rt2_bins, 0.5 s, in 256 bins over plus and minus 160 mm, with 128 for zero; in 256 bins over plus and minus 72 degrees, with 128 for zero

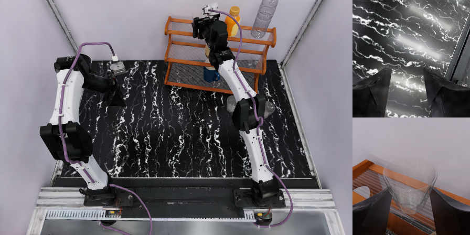R 693 -73 334, 94 32 12, 32 -95 0, 58. L 329 241 258, 16 -74 -65, -89 -39 22, 51. Camera -168 9 967, 50 2 -86, 1 -100 -2

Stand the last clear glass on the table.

0 128 126 133 128 126 128 172 128 128 128 128 128 128 118
